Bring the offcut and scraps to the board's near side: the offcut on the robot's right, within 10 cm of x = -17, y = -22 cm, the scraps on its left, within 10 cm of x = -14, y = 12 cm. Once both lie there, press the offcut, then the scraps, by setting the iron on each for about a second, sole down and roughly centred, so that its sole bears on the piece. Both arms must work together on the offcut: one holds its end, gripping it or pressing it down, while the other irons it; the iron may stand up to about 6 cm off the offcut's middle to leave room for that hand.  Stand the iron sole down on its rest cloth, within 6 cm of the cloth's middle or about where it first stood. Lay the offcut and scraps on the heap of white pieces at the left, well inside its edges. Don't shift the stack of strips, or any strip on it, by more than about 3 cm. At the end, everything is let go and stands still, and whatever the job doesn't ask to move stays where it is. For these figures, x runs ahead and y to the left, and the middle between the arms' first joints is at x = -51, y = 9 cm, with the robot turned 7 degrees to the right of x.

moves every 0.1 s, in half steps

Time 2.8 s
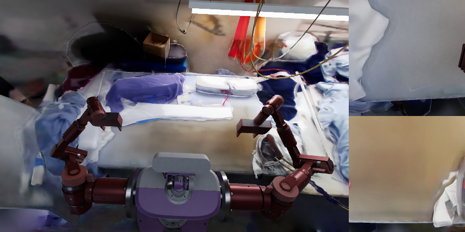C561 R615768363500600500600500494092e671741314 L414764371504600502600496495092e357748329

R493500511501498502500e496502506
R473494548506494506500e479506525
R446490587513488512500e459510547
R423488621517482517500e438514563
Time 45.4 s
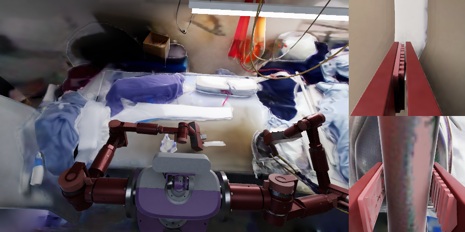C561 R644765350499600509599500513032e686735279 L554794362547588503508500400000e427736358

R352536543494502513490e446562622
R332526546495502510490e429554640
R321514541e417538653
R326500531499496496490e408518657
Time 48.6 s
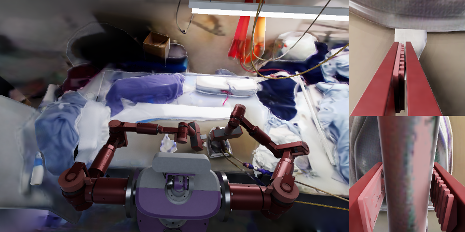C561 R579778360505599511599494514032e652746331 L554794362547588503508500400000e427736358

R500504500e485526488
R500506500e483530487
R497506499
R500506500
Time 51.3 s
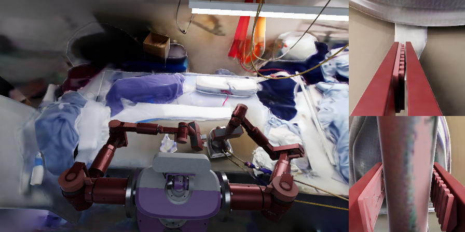C561 R580776360505599511599493514032e648750330 L554794362547588503508500400000e427735359

R499472503 L496466499
R499460503 L491434499
R499452503 L489432500500500500540
R499452503 L487444500500500500540
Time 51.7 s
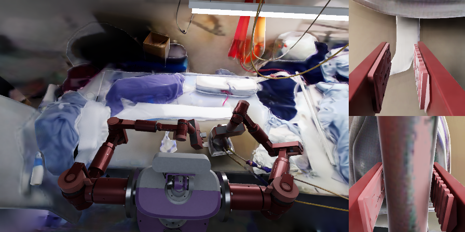C561 R580768361505599511599493514032e646748333 L551784362546589503508499400029e426732361

R501472502 L492470501500500500532
R500492500 L498492501500500500510
hold
hold
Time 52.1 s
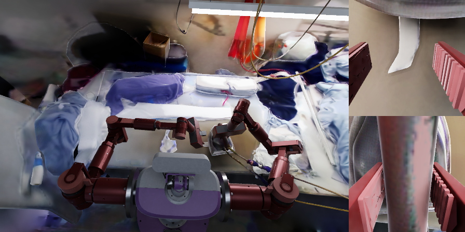C561 R580766361505599511599493514032e645746335 L551781362547588503508499400049e424730361

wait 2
L477496508498496501500e483504500
L419490529494486506500e441514500
L342484551488474513500e390522495
L275476560483462517500e345528482
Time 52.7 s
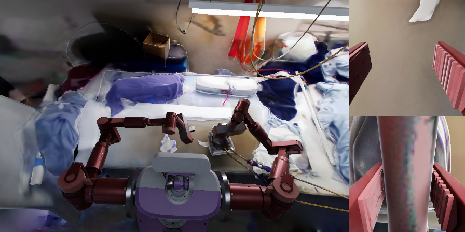C561 R580766361505599511599493514032e645746335 L527779369540592503522494403049e409733360

L224470555484456521500e318528461
L198466536490454525500e311520441
L199464513493456528500e322510426
L226464490497462527500e348502421
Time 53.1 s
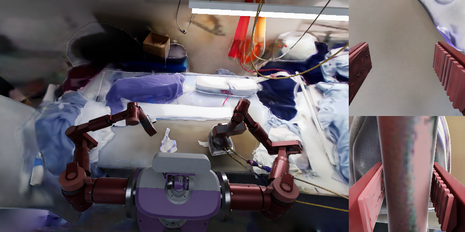C561 R580766361505599511599493513032e645746335 L465771375521598506553494415049e373737349

L284468480500468523500e383496429
L370480481501480515500e432494454
L452492490500494506500e474496482
L491500499
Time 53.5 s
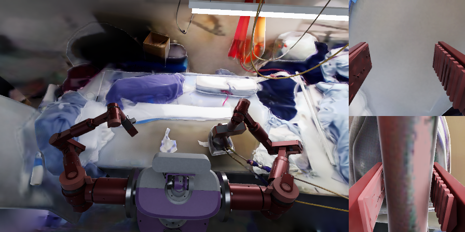C561 R580766361505599511599493513032e645746335 L442767372511599508563500422049e359736340

hold
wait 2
R487500505e489500506
R452502515499498503490e461504521
R408506527498494507490e424508536
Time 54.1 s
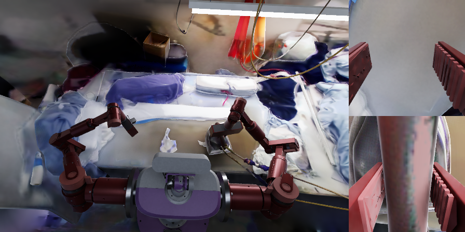C561 R573766363504599511599495515032e638747338 L442767372511599508563500422049e359736340

R366508529496490508490e391508546
R334510524498488505490e360504548
R314510514497486503490e341498542
R306510500498486501490e332492529
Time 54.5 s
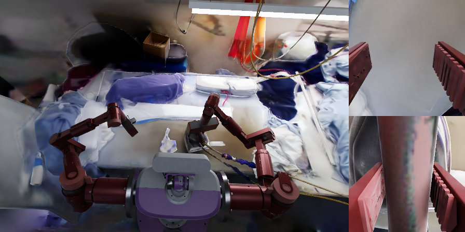C561 R539769367500600508597498522032e610747347 L442767372511599508563500422049e359736340

R312512485501486497490e333488514
R328512471503486497490e347486500
R354510466505488496490e369484490
R390506467505490496490e399486485
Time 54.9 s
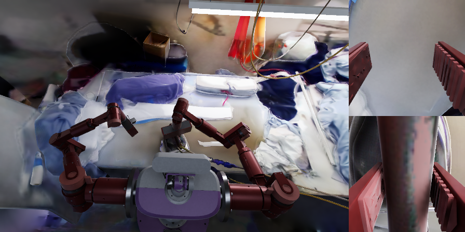C561 R506771362501599511595495531032e582745347 L442767372511599508563500422049e359736340

R434502477503494497490e438490488
R475500490e475496496
R496500499
hold
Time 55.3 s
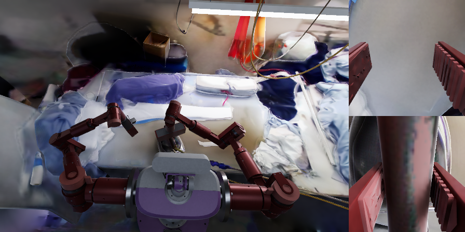C561 R500771360502599512594494533032e575744346 L442767372511599508563500422049e359736340

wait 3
R500502500
R500504500
R500504500
R500504500
R500506500e491516486
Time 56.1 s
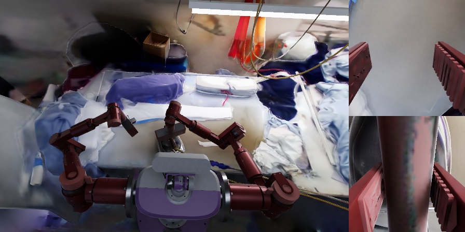C561 R501772361502599512594494532032e575744346 L442767372511599508563500422049e359736340

R500506500e490518484
R499506496
R499506498
R500504500
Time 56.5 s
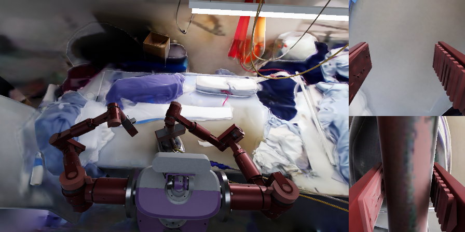C561 R500773360502599512594494532032e574747344 L442767372511599508563500422049e359736340

R500504500
R500506500
R500506500
R500506500e494512489
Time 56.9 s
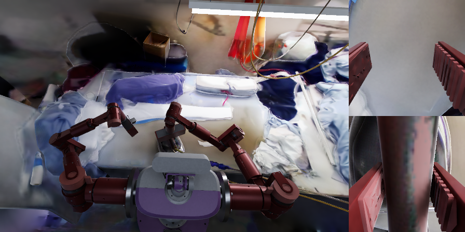C561 R500774360502599512594494532032e575747344 L442767372511599508563500422049e359736340

R500506500e491514488
R497506499
R499506498
R500506500
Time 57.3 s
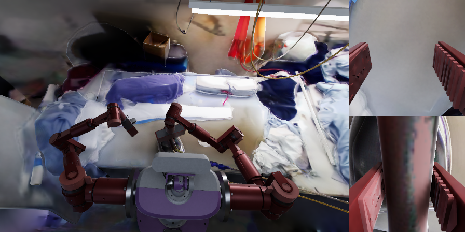C561 R500775360502599512594494532032e574749342 L442767372511599508563500422049e359736340

R500506500
R500506500
R500506500
R500506500
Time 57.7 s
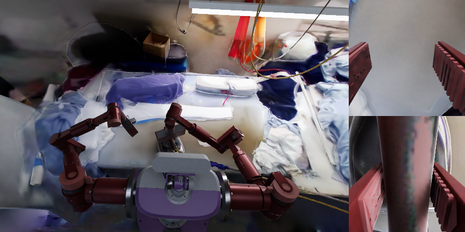C561 R500776360502599512594494532032e574750342 L442767372511599508563500422049e359736340

R500506500
R498506501
R498506501e495510491
R500500500
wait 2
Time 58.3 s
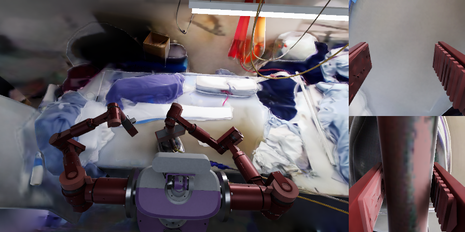C561 R500776361502599513594494532032e573750341 L442767372511599508563500422049e359736340

hold
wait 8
R499474498
R500448500
R500436500
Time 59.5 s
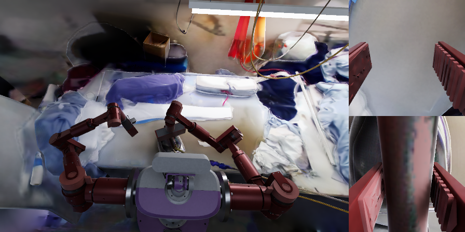C561 R501769360502599512594494532032e572747342 L442767372511599508563500422049e359736340

R500436500
R500462500
R498490501
hold
